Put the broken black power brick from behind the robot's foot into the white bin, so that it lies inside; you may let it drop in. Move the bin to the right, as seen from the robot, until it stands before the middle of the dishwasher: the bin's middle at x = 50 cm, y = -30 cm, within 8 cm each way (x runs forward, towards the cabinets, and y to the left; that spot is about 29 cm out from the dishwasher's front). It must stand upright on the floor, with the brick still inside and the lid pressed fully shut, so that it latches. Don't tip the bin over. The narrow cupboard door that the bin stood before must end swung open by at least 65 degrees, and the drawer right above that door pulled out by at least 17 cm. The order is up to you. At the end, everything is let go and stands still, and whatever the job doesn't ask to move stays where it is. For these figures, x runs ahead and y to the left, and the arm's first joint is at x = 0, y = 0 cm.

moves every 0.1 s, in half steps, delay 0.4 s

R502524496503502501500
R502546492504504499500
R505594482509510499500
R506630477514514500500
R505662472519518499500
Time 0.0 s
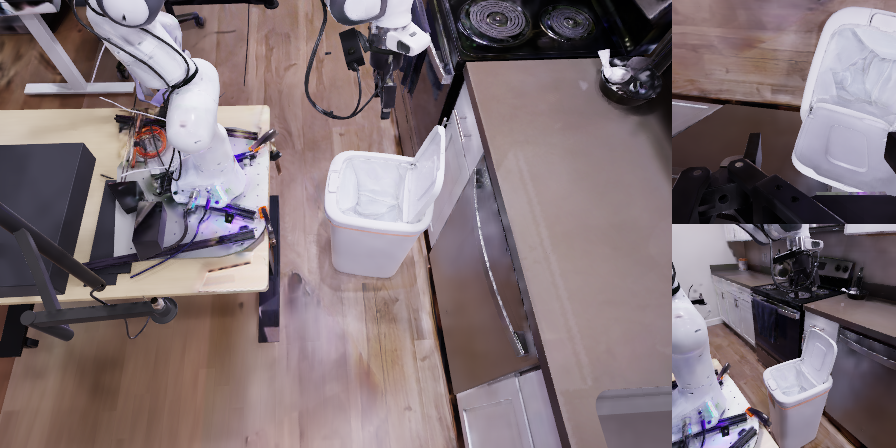C563 R533706431501597476489524596088e416619432

R506678469520520498500
R506682469520522498500
R505682472519522499500
R507680475519522499500
R510680476516520499500
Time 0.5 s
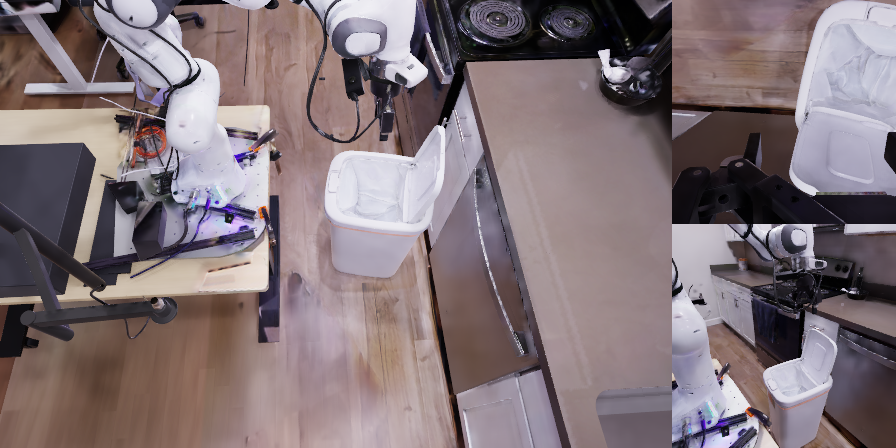C563 R535728427500599483495517598088e424619431

R512682479514518500500
R512684479514514500500
R515686483512510499500
R516688484509508499500
R520682486506504501500
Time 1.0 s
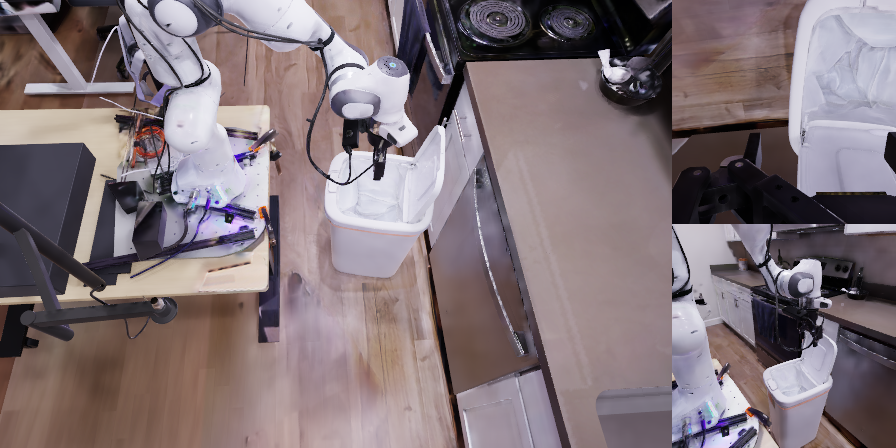C563 R535762422500600494508506600088e444623429

R526678492
R529656497
R530638501
R528606502
R526580502
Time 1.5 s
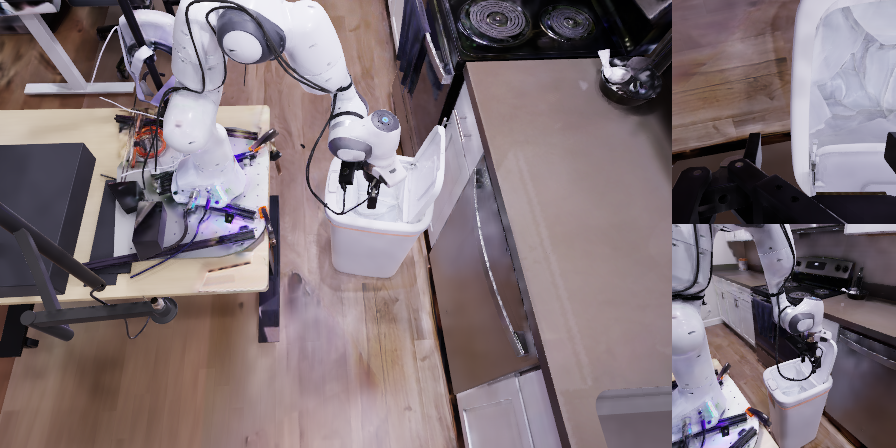C563 R535796419499600498513502599088e469636426

R523548501
R520524501
R516508501
R513500501
R509498503
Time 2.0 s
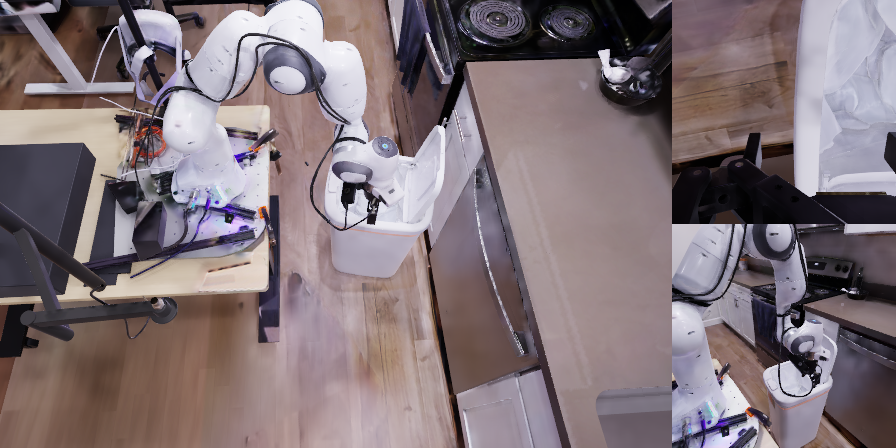C563 R537816419498600499513502599088e484651425

R506500501
hold
hold
hold
hold
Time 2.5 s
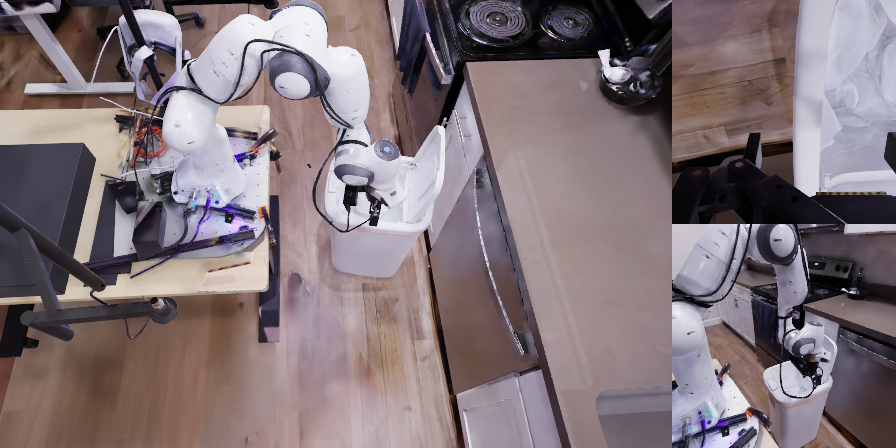C563 R539817419499600499513501599088e486653424

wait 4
R503522501
R503544501
R504576499
R506602498502498499500
R506610498
R508612497
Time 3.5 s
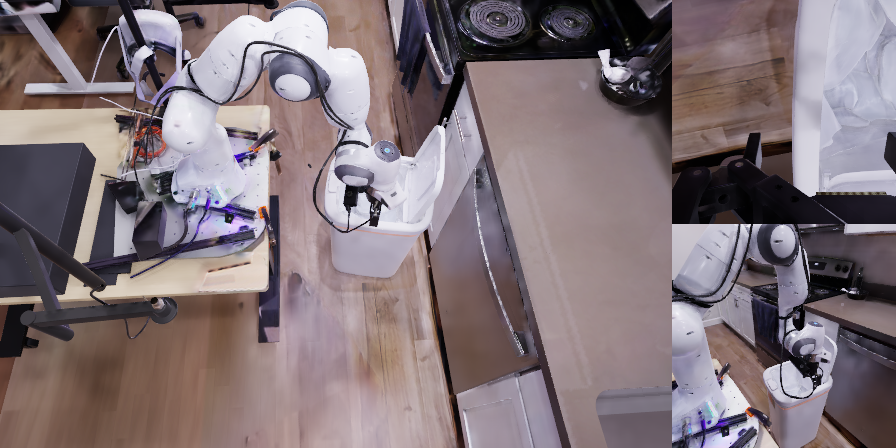C563 R539818419499600500513500599088e488656424

R511592498
R512574499
R512546499
R512522499
R509508499
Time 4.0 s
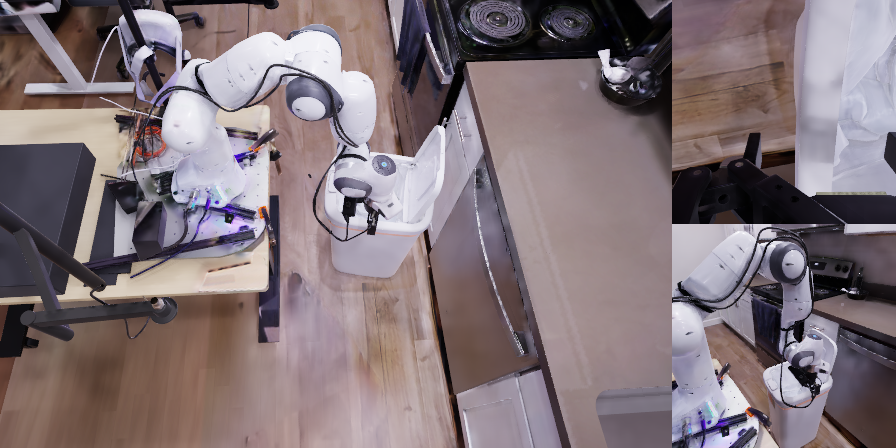C563 R538836419499600500512500599088e494668422

R507500500
R504498499
hold
hold
hold
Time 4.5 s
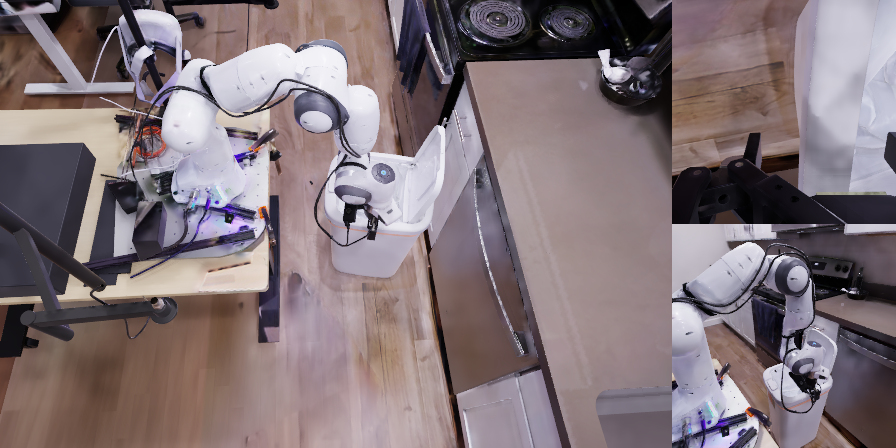C563 R539842419499600501512500599088e497675422

hold
R497498499500500500460
R497498499500500500460
R497498499500500500460
R498498501500500500460
R498498501500500500460
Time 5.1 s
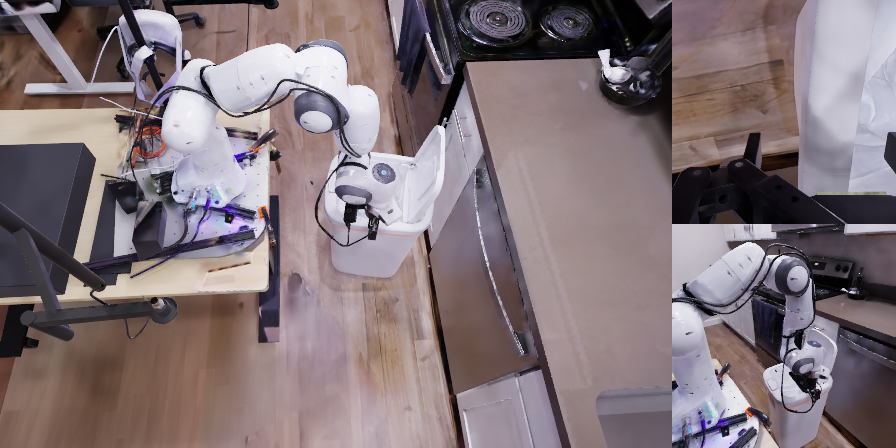C563 R540842419500600501512500599086e497675422

R498498501500500500460
R497498499500500500460
R497498499500500500463
R498500501500500500470
R498500501500500500470
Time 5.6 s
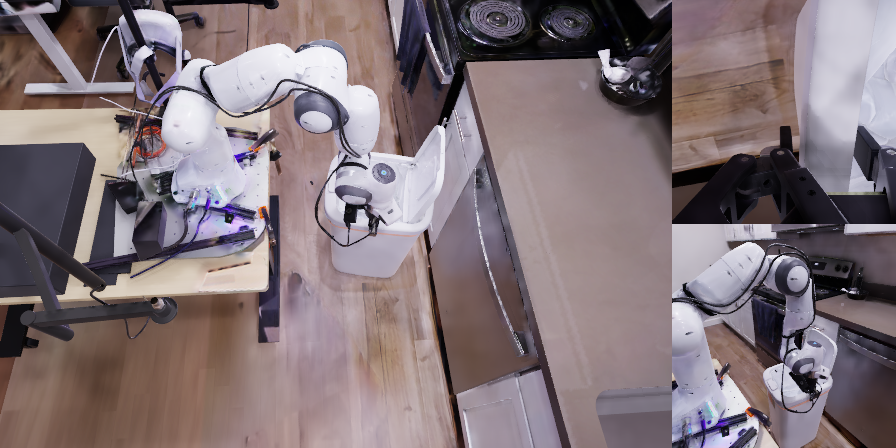C563 R540841419500600501512499599038e497675422

R498500501500500500470
R498500501
R498500501
R498500501
R498500501
R498488497
R497476492
R498476480498498501490
R498476465
R497476443498496501490
R497476422
R499476396498494501490
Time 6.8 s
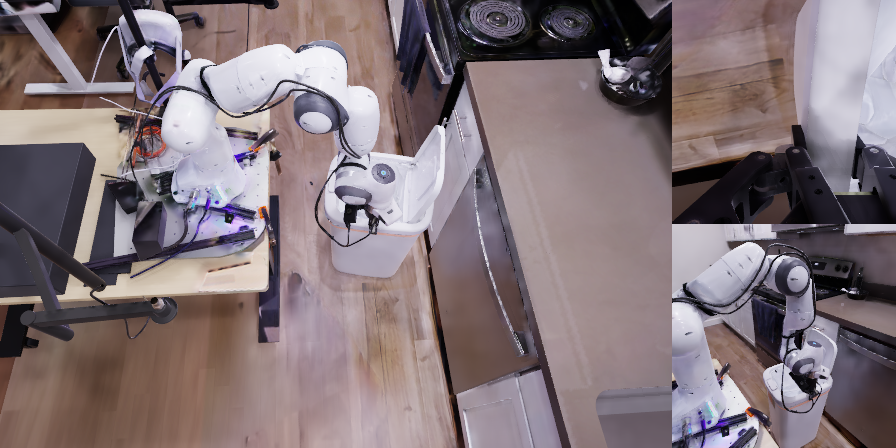C563 R540841419500600501512499599031e497675420

R502476377498494501490
R505476363498494501490
R512478358498494501490
R519478358498494501490
R523478360499494498490
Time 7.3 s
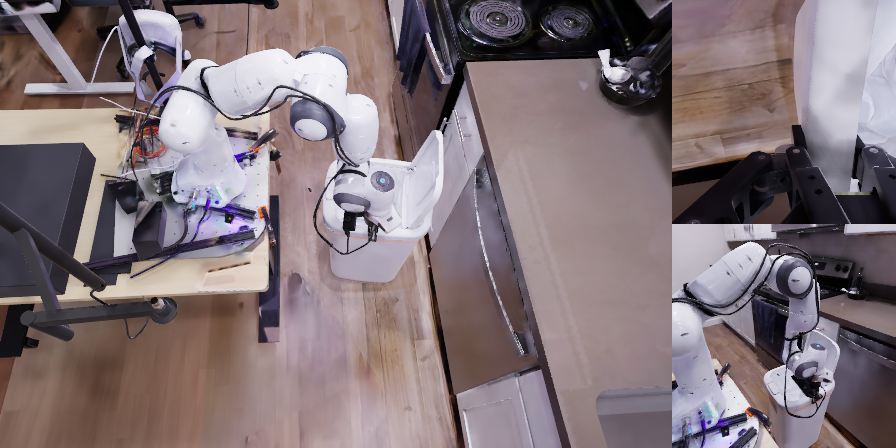C563 R538841408500600501510499600030e495675413

R527478363499494498490
R529480363499494498490
R529480363
R530480360500494500490
R532480359
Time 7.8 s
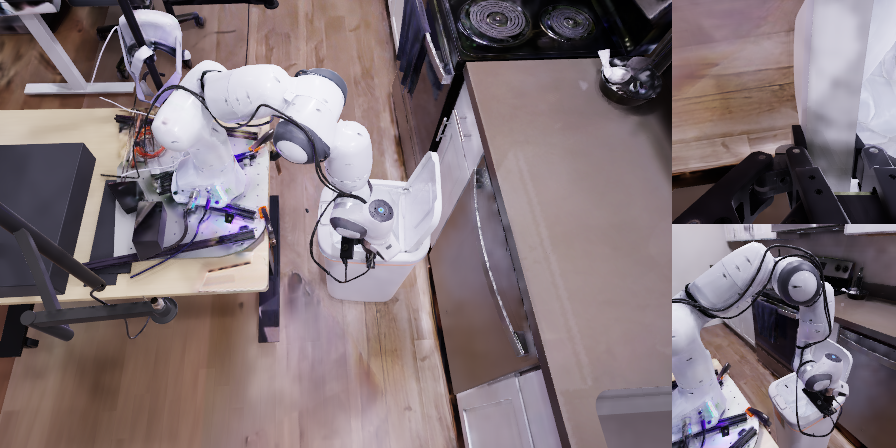C563 R536841384499600500507500600030e491676398

R530480357
R532480356499496498490
R532480356
R533484361
R532488366
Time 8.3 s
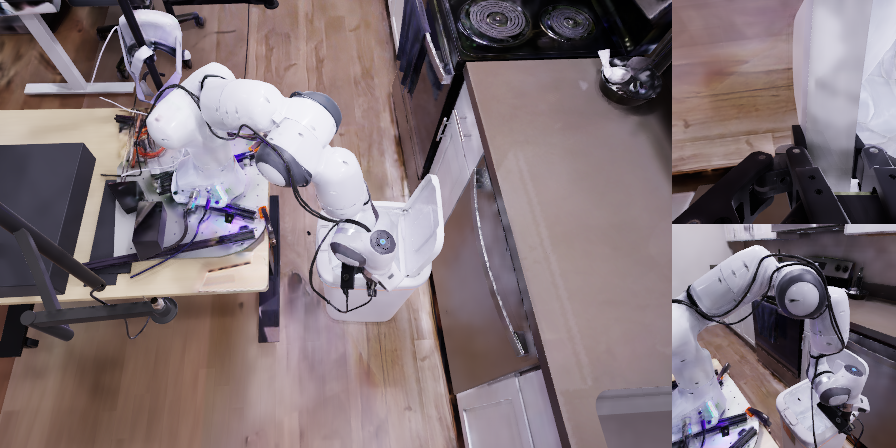C563 R536841361499600501505499600030e485679386

R532492381499496498490
R532496395
R533496414
R530498428
R527498447
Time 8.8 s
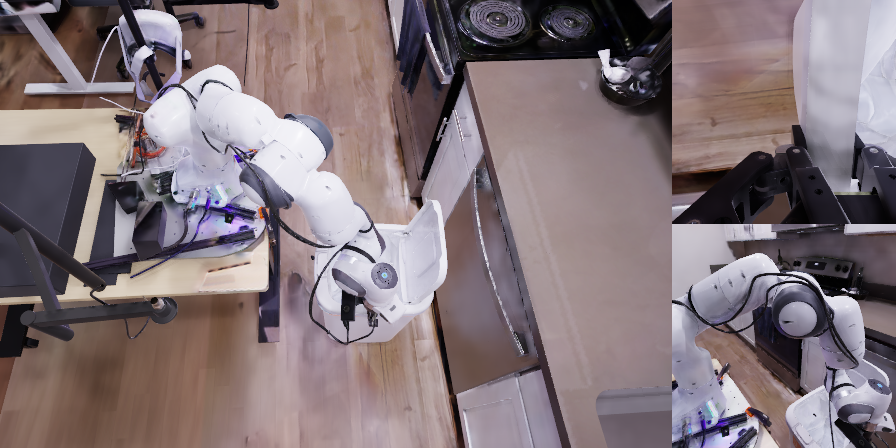C563 R536841339499600501504499600030e480684377

R524496461
R522496472
R520496476
R519496478
R519496478
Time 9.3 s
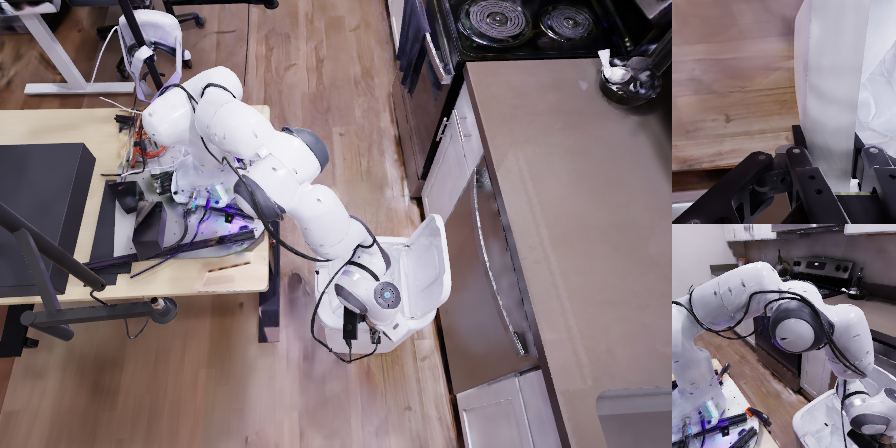C563 R537842330499600501502499600030e477688373

R518496480
R516496484
R512496489
R507496495
R504496499
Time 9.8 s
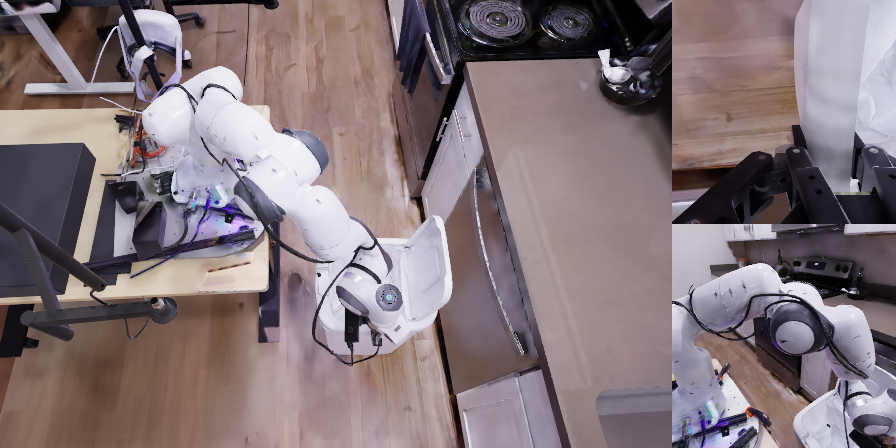C563 R539842328499600501501499600030e477689373

R503496501
R502496503
R502496503
R502496503
R502496503
